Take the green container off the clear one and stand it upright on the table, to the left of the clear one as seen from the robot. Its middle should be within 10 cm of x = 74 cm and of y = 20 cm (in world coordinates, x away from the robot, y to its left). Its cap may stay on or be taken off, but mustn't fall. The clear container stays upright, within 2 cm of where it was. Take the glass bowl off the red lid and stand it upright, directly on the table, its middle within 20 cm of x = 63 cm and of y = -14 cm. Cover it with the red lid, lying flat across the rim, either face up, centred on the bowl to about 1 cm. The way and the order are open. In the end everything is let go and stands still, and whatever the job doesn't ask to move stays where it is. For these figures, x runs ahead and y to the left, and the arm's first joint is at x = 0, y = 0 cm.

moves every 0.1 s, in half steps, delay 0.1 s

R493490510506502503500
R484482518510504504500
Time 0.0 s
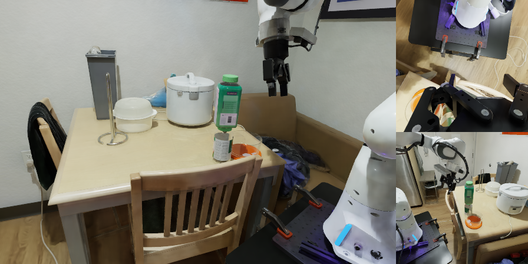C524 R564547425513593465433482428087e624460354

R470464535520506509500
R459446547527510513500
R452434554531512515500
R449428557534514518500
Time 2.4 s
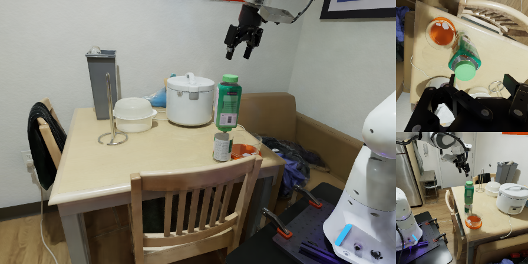C524 R534525460483597518423498436087e621459354

R494496520506504497500
R498496516504504496500
R500496514503504497500
R501496513
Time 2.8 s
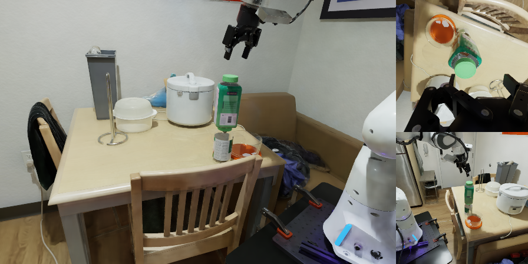C524 R533525461483597519423498437087e620459355

R501496513
R501498510
R501498507
hold
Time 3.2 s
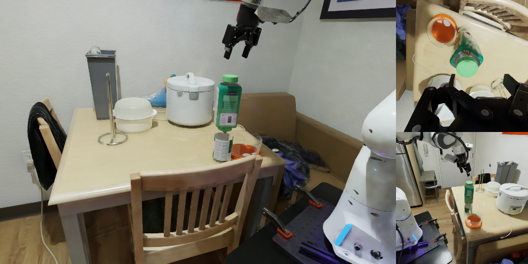C524 R533525462484597520422499438087e619459355

hold
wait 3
R501512504
R501522510
R502544520
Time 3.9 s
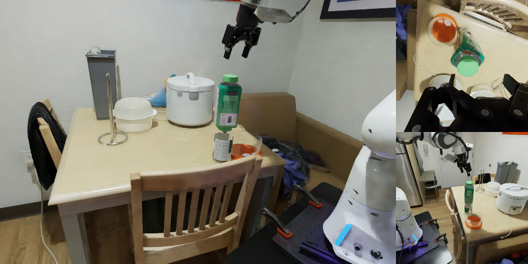C524 R533525463484597520421500438087e618458356

R502562528
R504556521
R505558520
R505554517
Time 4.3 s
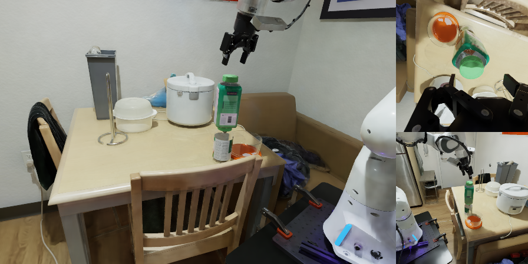C524 R533533467485597520421500439087e616458358

R507546513
R507544510
R506538506
R506534503501494501500
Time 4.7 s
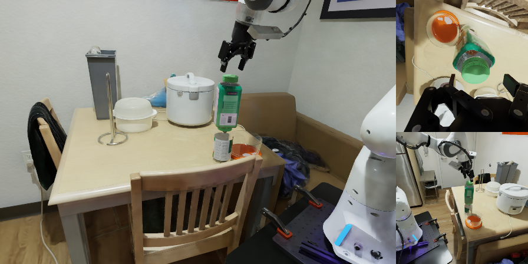C524 R532538469485597520420500440087e614458361

R507526502501494501500
R507524502501494501500
R507522502
R508524500
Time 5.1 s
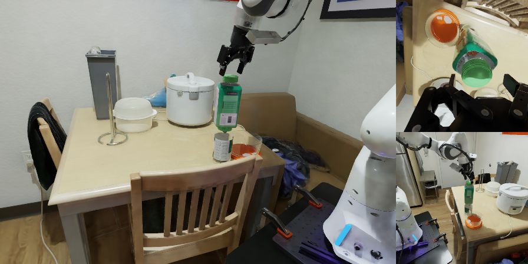C524 R532541470485597520420500440087e613458362

R507524499
R507526499
R507520499
R507516499
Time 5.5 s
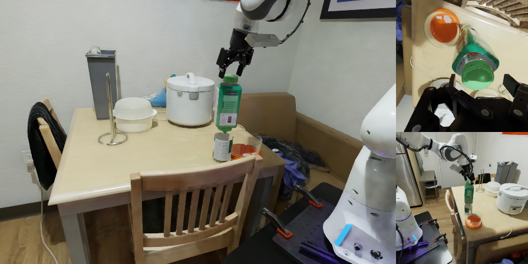C524 R531543470485597520420500440087e613458363

R509510497
R509508497
R510508496
R510508496
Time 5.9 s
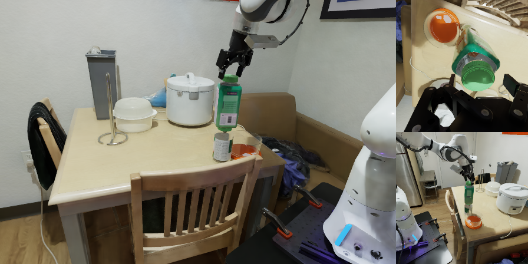C524 R531544470485597520421500439087e612458363

R509506495
R506504494
R502498493
R497496491
